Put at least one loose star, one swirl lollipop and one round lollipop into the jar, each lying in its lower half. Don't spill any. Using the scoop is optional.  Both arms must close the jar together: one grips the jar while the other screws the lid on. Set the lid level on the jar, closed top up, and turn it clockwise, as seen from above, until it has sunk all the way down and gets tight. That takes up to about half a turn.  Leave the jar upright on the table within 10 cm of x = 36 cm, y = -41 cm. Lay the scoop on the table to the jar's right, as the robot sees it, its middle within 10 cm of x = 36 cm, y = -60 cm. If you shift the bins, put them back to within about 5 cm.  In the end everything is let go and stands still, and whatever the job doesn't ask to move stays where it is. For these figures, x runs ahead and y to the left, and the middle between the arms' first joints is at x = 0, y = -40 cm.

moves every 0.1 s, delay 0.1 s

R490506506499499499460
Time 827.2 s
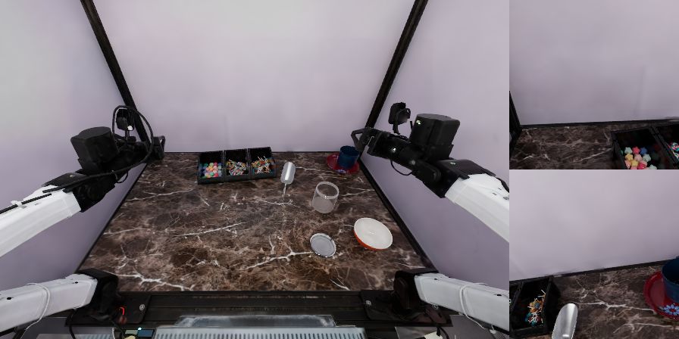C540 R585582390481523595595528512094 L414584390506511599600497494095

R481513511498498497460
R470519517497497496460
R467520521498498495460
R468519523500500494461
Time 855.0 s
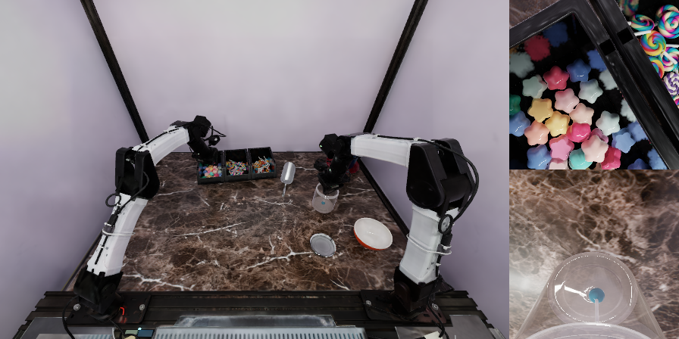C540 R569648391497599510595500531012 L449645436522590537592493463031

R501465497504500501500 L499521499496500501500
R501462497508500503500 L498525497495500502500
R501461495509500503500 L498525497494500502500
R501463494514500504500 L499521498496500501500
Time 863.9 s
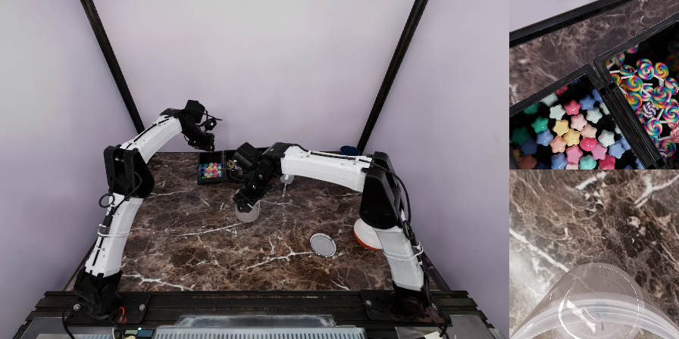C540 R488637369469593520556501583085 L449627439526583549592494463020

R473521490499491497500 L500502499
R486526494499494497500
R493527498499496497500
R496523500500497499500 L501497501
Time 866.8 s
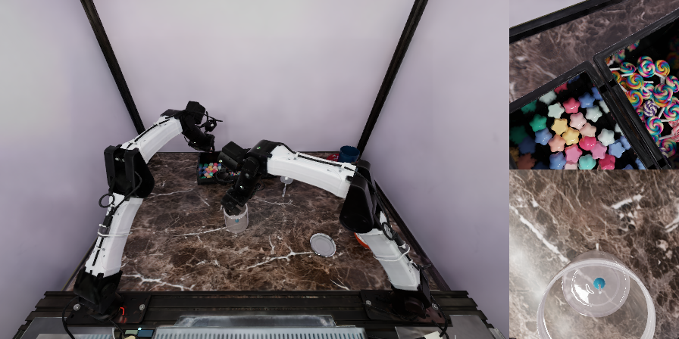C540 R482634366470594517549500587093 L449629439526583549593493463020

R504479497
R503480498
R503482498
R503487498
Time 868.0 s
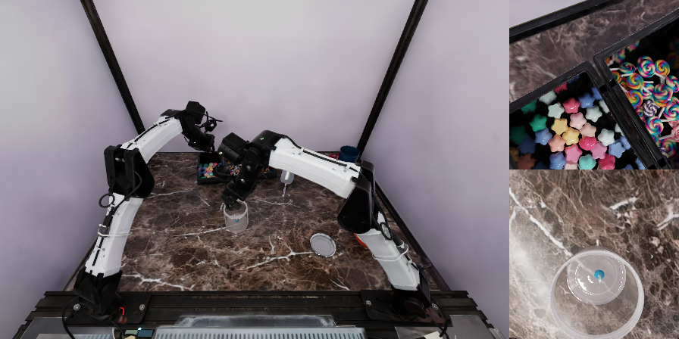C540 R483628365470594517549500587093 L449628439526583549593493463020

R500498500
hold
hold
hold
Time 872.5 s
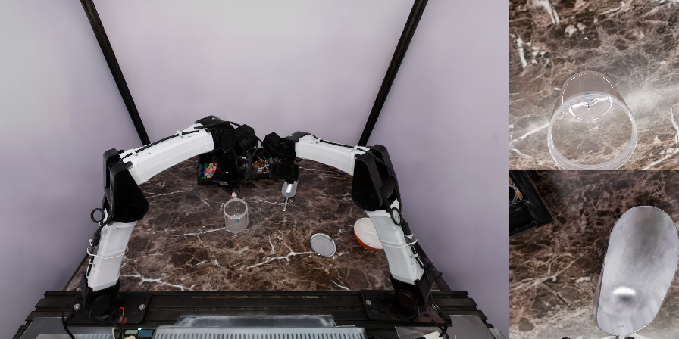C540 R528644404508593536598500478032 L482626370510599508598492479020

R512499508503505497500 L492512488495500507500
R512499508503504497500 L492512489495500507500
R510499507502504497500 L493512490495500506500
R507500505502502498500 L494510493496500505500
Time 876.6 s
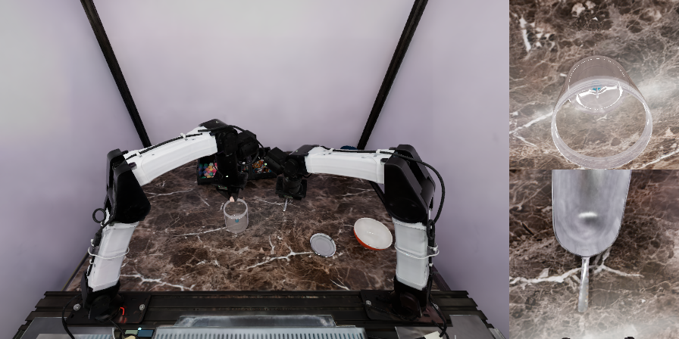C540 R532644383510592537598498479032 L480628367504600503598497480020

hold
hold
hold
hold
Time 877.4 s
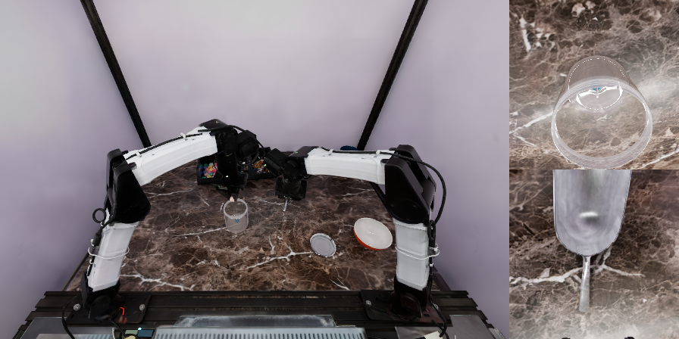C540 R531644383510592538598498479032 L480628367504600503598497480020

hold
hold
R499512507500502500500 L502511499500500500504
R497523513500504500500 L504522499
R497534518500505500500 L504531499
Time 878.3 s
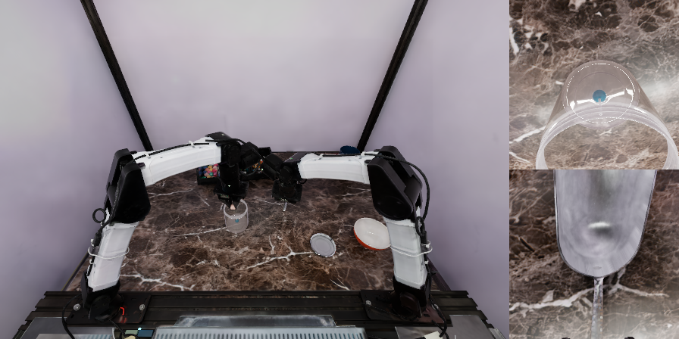C540 R529653388511591539597499475032 L480639367502600501598499480020

R503532508 L506523501502500497500
R504527506 L505515500502500497500
R504523505 L504508500
R504518504498501498500 L503503499
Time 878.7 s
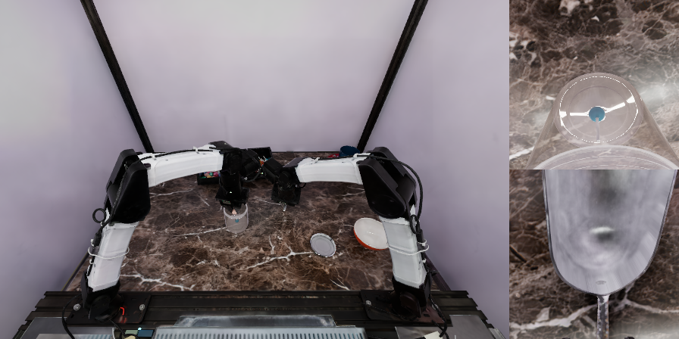C540 R529658389510591540596501474032 L481646367503600502598498480020

R504516504498501498500 L501501498
R505516502497501497500 L500501496500500499514
R506516502497501497500 L499500496500500500507
R505514502497501497500 L500497497
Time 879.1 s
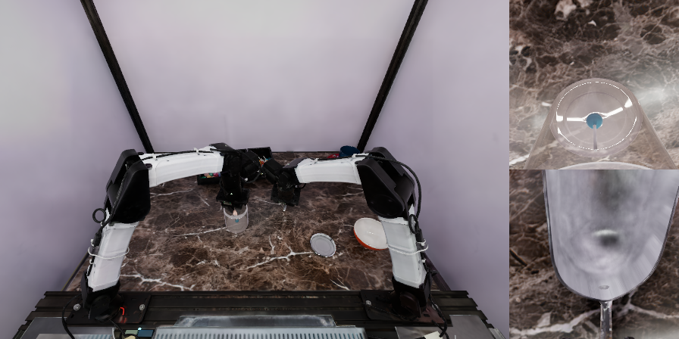C540 R530660390511591539596500473032 L481648367503600502598498480030

R503507501 L501495498
L501495498
R498496501 L501495499
R498496501 L501496499
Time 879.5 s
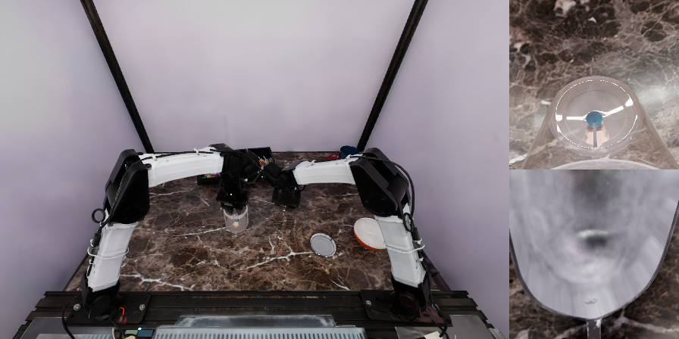C540 R531663390513592537596497472032 L481647367504600503598497480026

R498496501501499501494
R498496501501499501494
R498496501501500501489
R499496501501500501489
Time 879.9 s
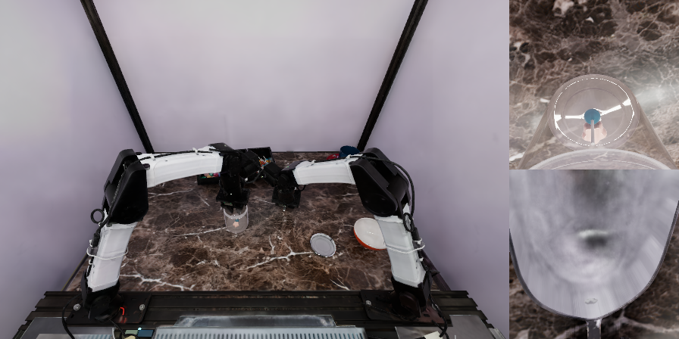C540 R531663390513592537596497472026 L481646367504600503598497480026

R499496502501500501489
R499496502501500501490
R499496501501500501491
R498496501501500501493
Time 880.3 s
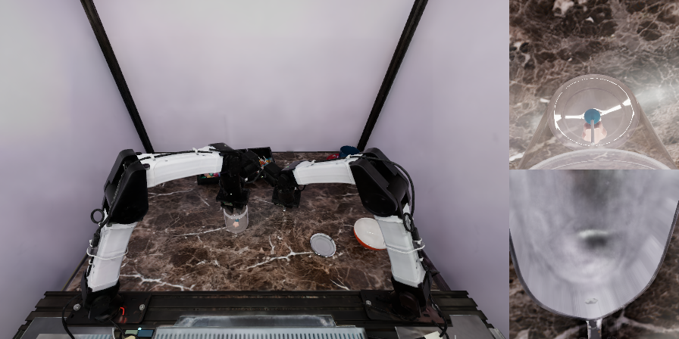C540 R531663390513592537596497472011 L481646367504600503598497480026

R499496501501500501495
R499496501501500501495
R499497501501500501495
R499497501501500501504 L500485501
R499497501 L499470500
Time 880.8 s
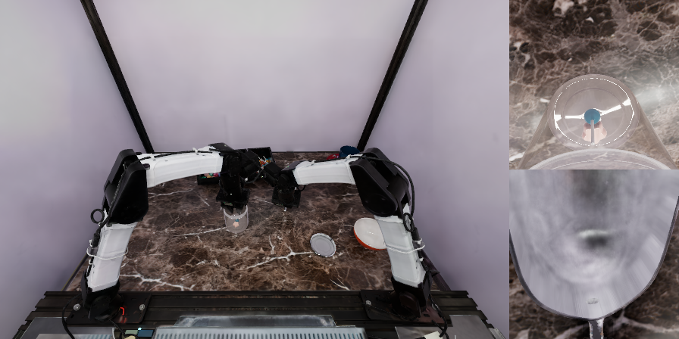C540 R531663390513592537596497472008 L481646367504600503598497480026

R499497501 L499470500
R499497501 L495469508502499499506
L489471514503498500506
L487468521505497499500
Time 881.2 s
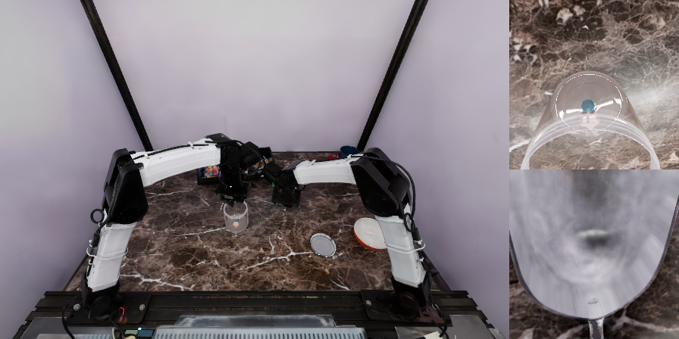C540 R531662390513592538596498472008 L482638368506600505598495480030

R500493500 L489476534508496498500
R500485500 L488489544510495498500
R500477500 L489498551511495499500
R500478500 L494503544510497499500
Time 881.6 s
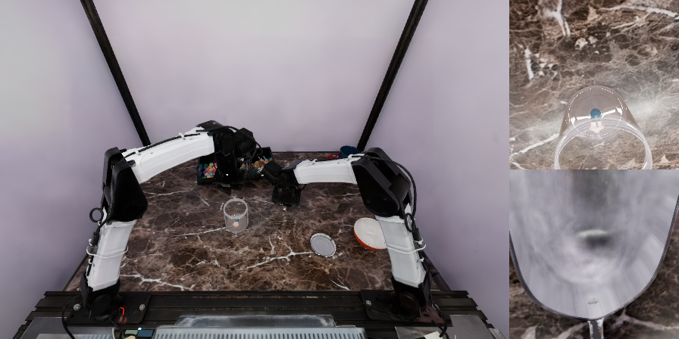C540 R530661390512591538596499472008 L480630375509599512599493485032

R507478496499499499500 L500507548511498498500
R514482490498497498500 L502514550511498498500
R520483487497496497500 L503518557512497498500
R519489486497496497500 L502516552510497498500
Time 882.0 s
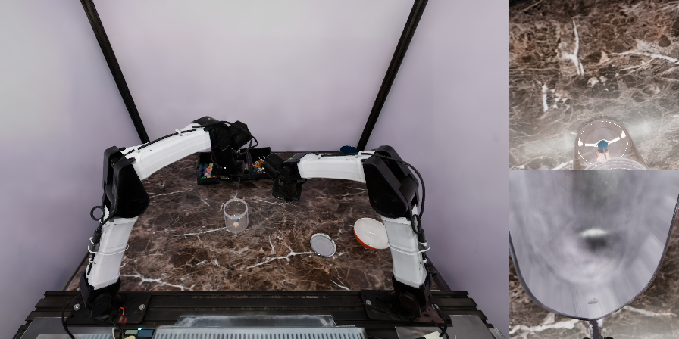C540 R530652391510591541596502473008 L478629385511597521599492488032

R525501482495495496500 L502514554511497498500
R529513478494493495500 L503513555512498497500
R533519475494491495500 L503513560514497497500
R525515481496492497500 L501513552512498498500
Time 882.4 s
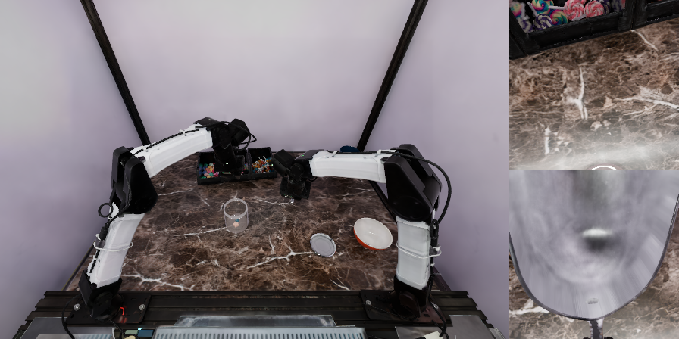C540 R538649387510591541597500476008 L479631398512595530599490492032

R515515487497493500500 L501515554512497498500
R508518491498493501500 L501515555512497498500
R508525490497494501500 L502515560514497497500
R507524490496494500500 L501515552512497498500
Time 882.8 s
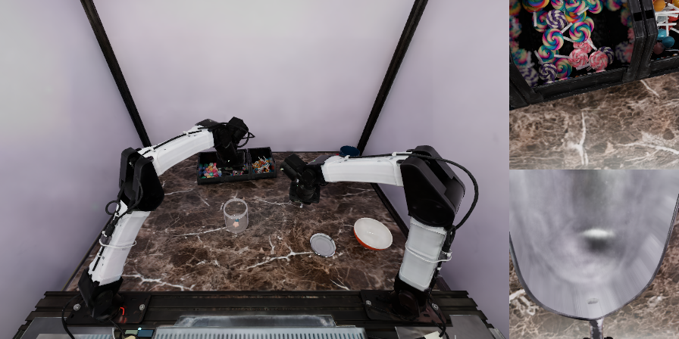C540 R544651384510590542598499480008 L479633410514591539599487494032

R503521493497496501500 L499520551511497498500
R499520496497496501500 L501523551512497498500
R498522495497497501500 L502526554513496498500
R499527494497497501500 L500532554512496499500
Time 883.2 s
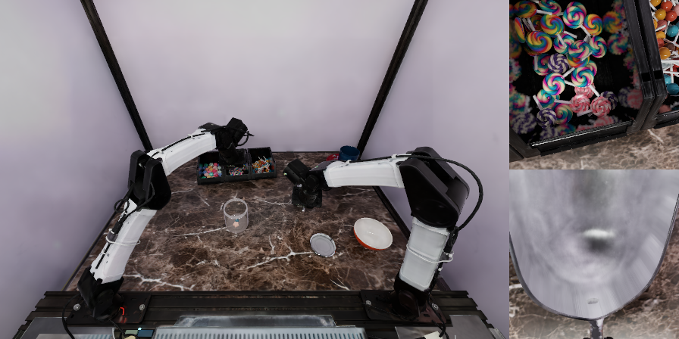C540 R546654383509590542598499482008 L479638421515587546599485497032

R500532494496497500500 L499533552512496499500
R500530493495497500500 L499524540510497499500
R499525494495498500500 L498514529508498500500
R499523494495498499500 L498505521507499500500
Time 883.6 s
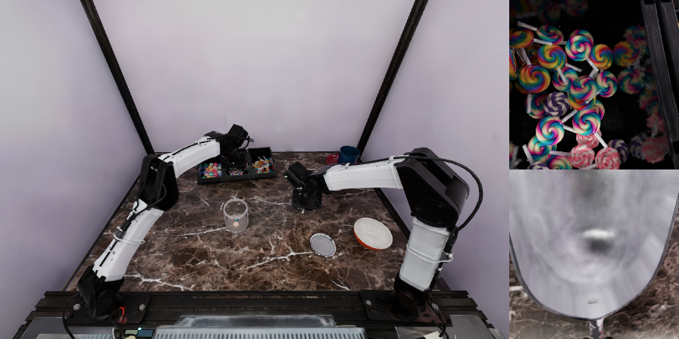C540 R546657383507590543598501482008 L479647430513584552599484500032

R501523492494498498500 L499503518506500500500
R502524491493498498524 L498505516505500500500
R502524490493498497524 L498506514504500501500
R503522491494498497519 L497507513503500501500
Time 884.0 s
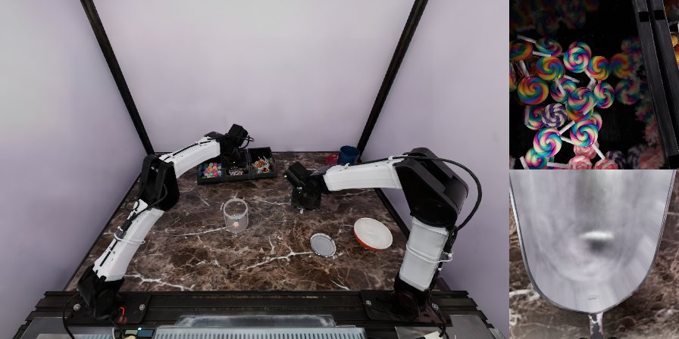C540 R545658383506590543598501483022 L480646432514582555599483500032

R502515492495498498500 L496507509
R501506496 L497504505
hold
L501498499
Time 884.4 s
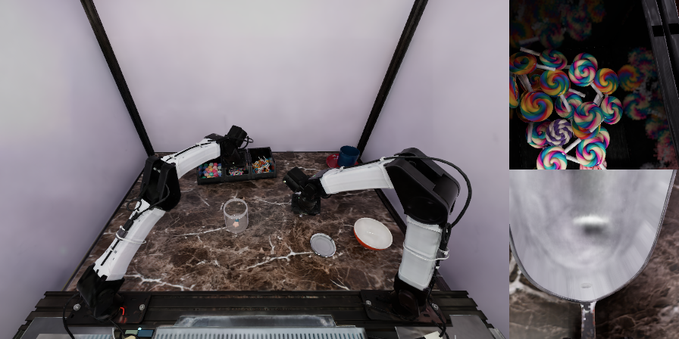C540 R546663381508592539599498484031 L479648435513582556599484500032

L502499498
L502499498
R500487499 L502499498
R499476497
R499477497
R498468498
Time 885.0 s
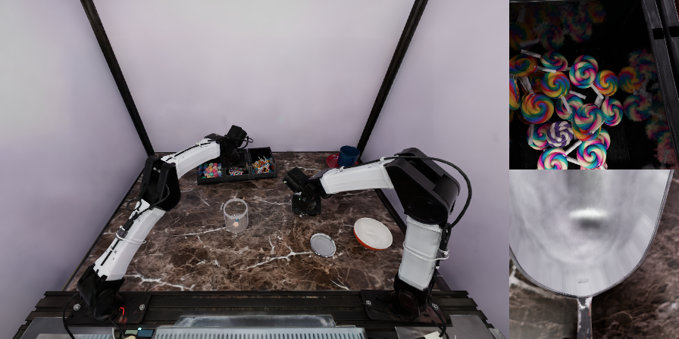C540 R547663380509592537599497485031 L479648436513581557599484500032

R496462501503501502500
R495461500503501502500
R495463500503501502500
R495471499503501502500
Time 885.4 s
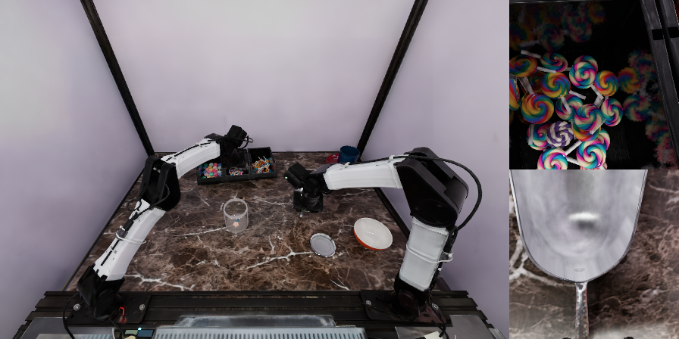C540 R547657380509592537599497485031 L479648436513581557599484499032

R495474498502501502500
R495475499503501502500
R494473500503501502500
R494472500504501503500
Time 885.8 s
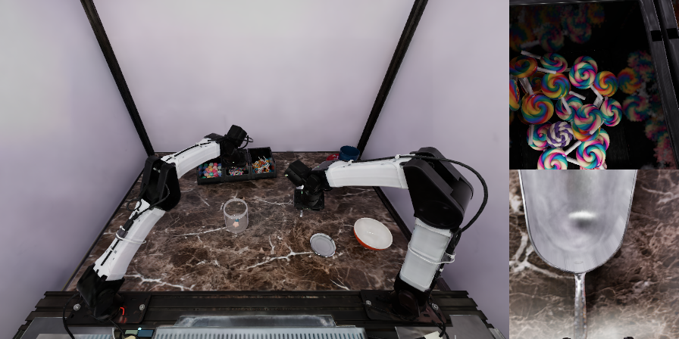C540 R547654379509593536599496485031 L479648436513581557599484499032

R493471500504502503500
R494473500504502503500
R494476501503502502500
R495479502503502502500
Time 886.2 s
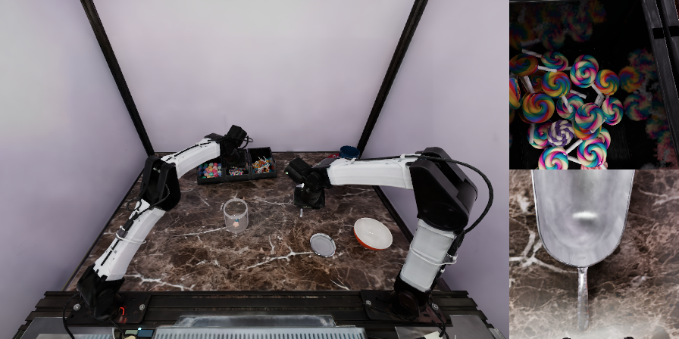C540 R547651378509593536599496486031 L479648435513582556599485500032

R495481502503502502500
R495483502504502502500
R496483502504502502500
R495483502504502503500
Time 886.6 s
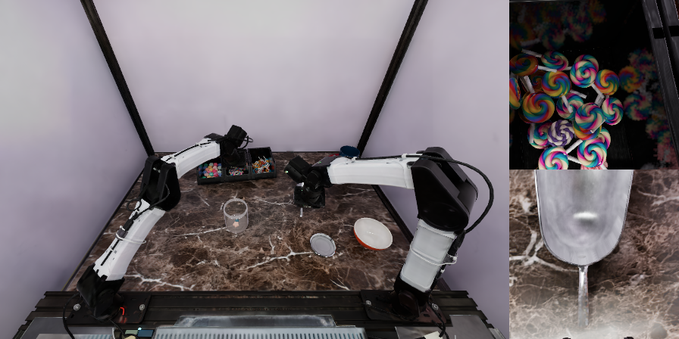C540 R547650378509593536599496486031 L479648435513582556599485500032

R496484502504502502500
R498487503503501502500
R500494502
R502500501
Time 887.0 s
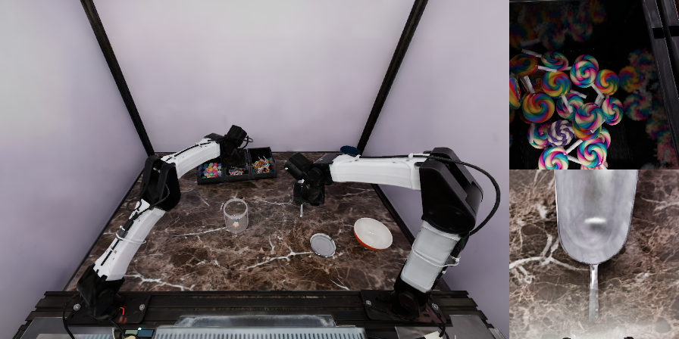C540 R545646379506592539599500485031 L479648435513582556599485500032

R502502500
R502502500
R502502500
R501502500
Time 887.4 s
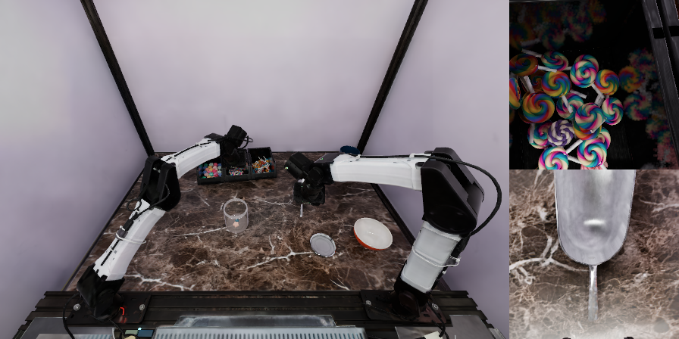C540 R545645379507592539599499484031 L479648435513582556599485500032

R501502500
R501502500
R501502500
R501502500
R501502500
R501502500
R501502500
R501502500
R500502500
R500502500
R500502500
R502501496499496499540
R503500492498491498540
R505498486496484497540
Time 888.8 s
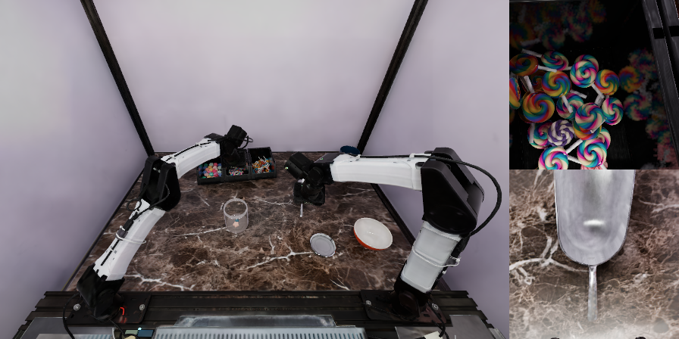C540 R545646379507592539599499485057 L479648435513582556599485500032

R507496482494478496524
R506492479493474497518
R507493476492472497507
R507496473490471496500
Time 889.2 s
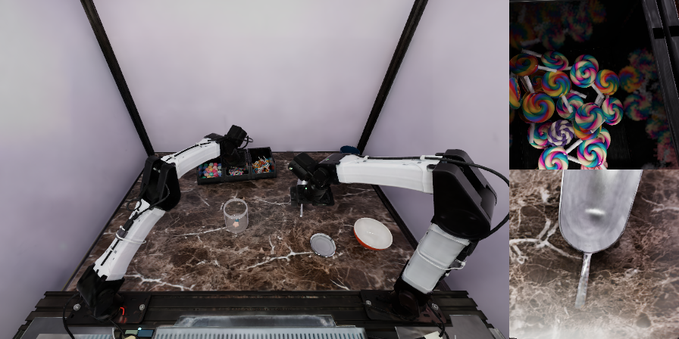C540 R548644375505592538600494502093 L479648435513582556599485500032

R507499471489470496500
R506500471489470496500
R507501471489470496500
R507502471489470496500
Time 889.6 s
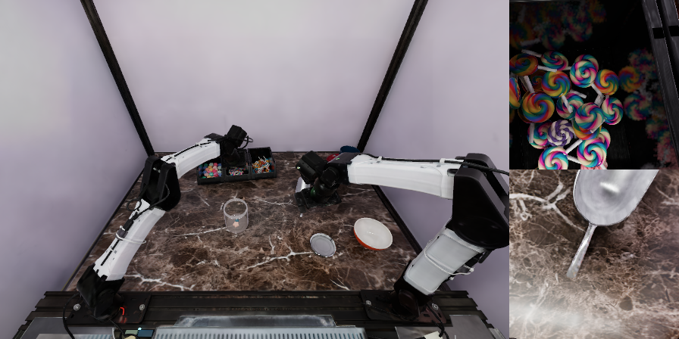C540 R550642370500595532596491527093 L479648435513582556599485500032

R507503471489470496500
R507505470489469496500
R507506470489469496500
R507506470489469496500
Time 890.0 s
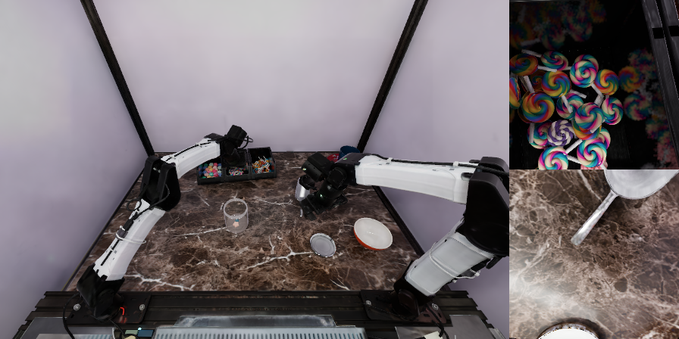C540 R553642364498597525585488551093 L479648435513582556599485500032

R507507471489470496500
R507509471489470496500 L500507501
R507510470488470497500 L501514502499500500500
R507511470488470497500 L502520503498500501500
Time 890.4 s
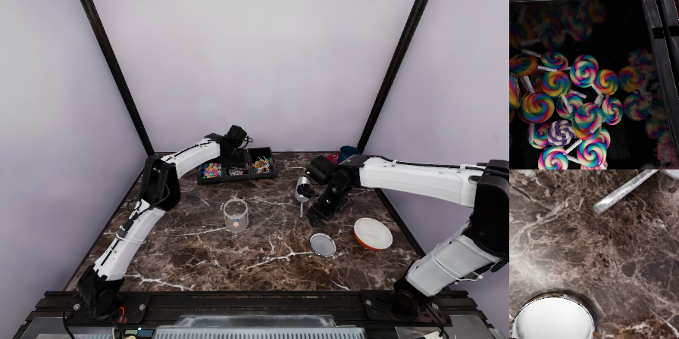C540 R555644359498598518568488572093 L479648435513581557599484500032

R507511470488470497500 L502528504497500502500
R507511471489470497500 L502532504497500502500
R506510472489473498500 L500533500496500503500
R505508476491477499500 L499526498496500503500
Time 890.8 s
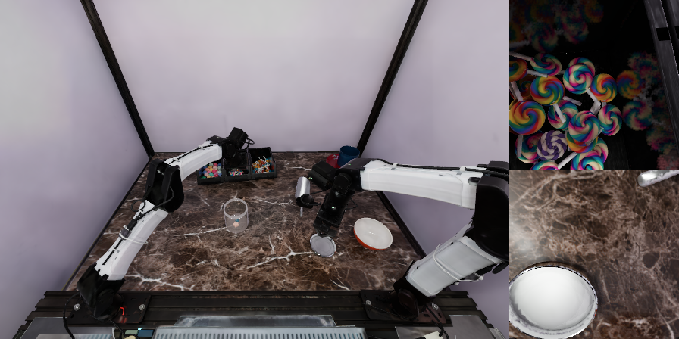C540 R558647353500599510547491588093 L480652437513582556599484500032

R503506478491481500500 L499520499497500502500
R503505479492483500500 L499518499
R503505480492484500500 L498518498497500502500
R502505481492487500500 L498517498497500502500
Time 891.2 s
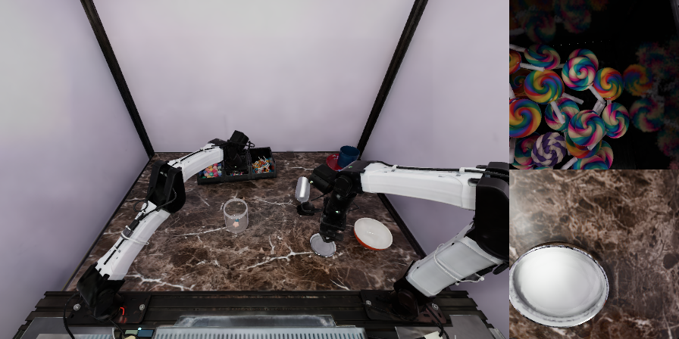C540 R560649350502600506532493595093 L480655437513582555599485500032

R502505481492487500500 L498519498497500502500
R502506480492487500500 L498521498497500502500
R502506481492489500500 L498519498497500502500
R501505482493492501500 L498516498497500502500
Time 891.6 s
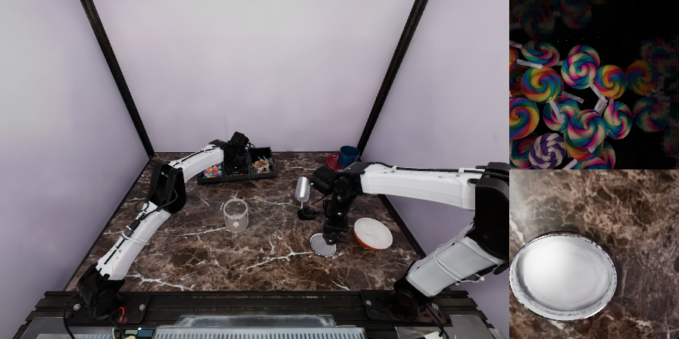C540 R561649349503600504522495597093 L480657437512583555599486500032

R499502485494495502500 L498516498
R498502485494496502500 L498514498
R498501486494497502500 L498512497
R498501486494497502500 L498511498
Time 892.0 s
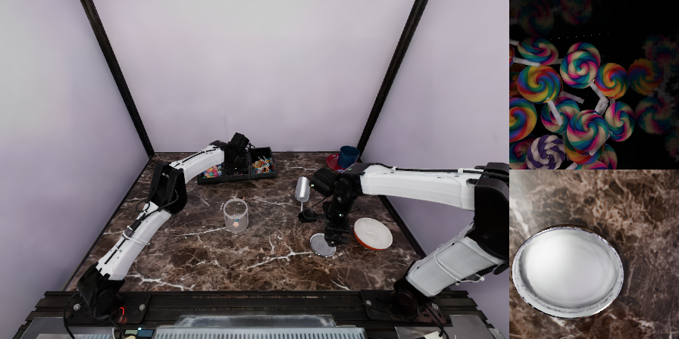C540 R561650348504600503518496598093 L480658437512583554599486500032

R498501488495498502500 L498510498
R499501491496498501500 L498508498
R499501495 L498507497
R499500498 L498507497
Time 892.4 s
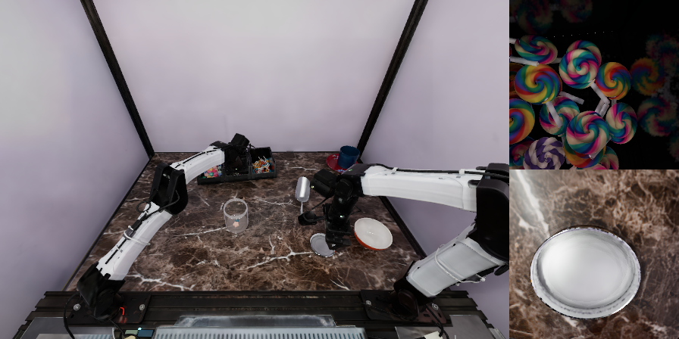C540 R561650345502600499516501599093 L480659438512583554599486500032

L498507497
L498506497
L498506497
L498506497
L498506497
L498506497
L498506497
L498506497
L499506497
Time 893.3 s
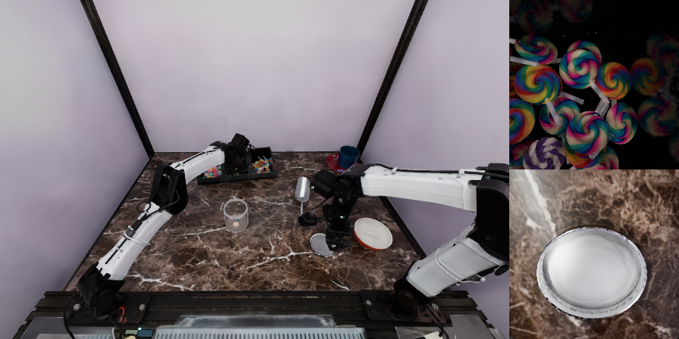C540 R561650344502600498516502599093 L480659438511583554599486500032

L499505496
L498505496
L498505496
L496506497498501503500
L495506497498501505500
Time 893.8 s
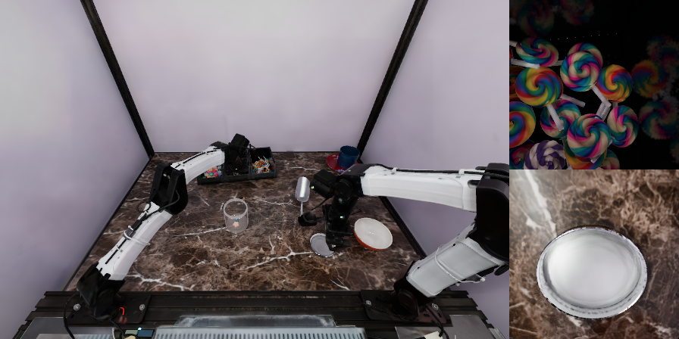C540 R561650344502600498516502599093 L480659438511583555599486500032

L495505497498501505500
L496505497498501505500
L496505497498501504500
L496504497499501504500
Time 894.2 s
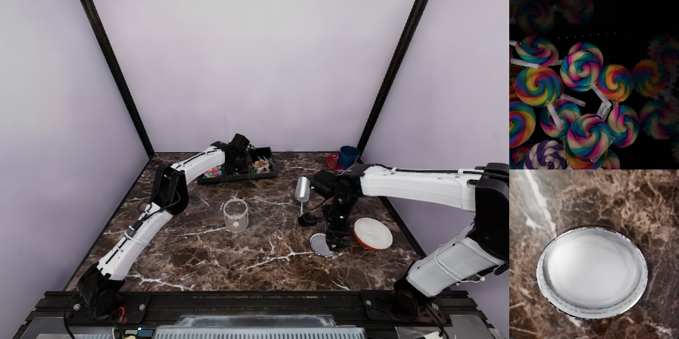C540 R561650344502600498516502599093 L480659438511583554599487500032

L496504497499501504500
L496504498499501503500
L496504498499500503500
L497503498
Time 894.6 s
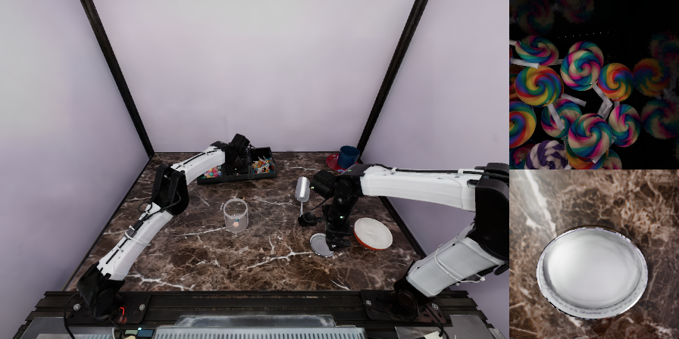C540 R561650344502600498516502599093 L480660438510584554599488499032

L498503499
L498503499
L499503499
L499502499
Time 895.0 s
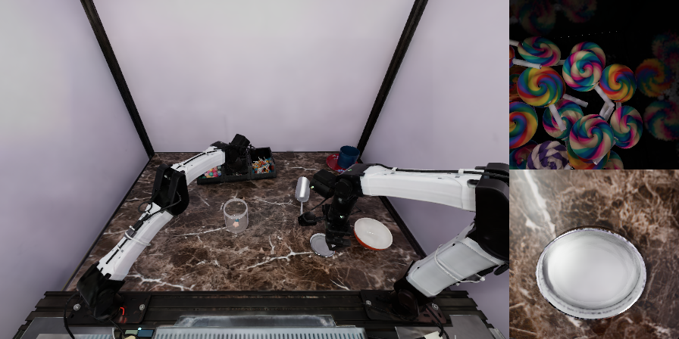C540 R560650344502600498516502599093 L479660438509584554599490499032

L499502499
L499502499499500500495
L499502499499500500495
L499502499499500500494
L500502499499500500494
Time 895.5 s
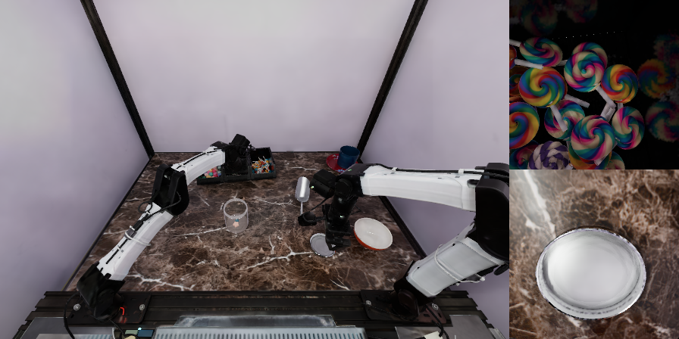C540 R560650344502600498516502599093 L479660438508584554600490499027

L500502499499500500494
L501502499499500499494
L501502499499500499494
L501502499499500499495
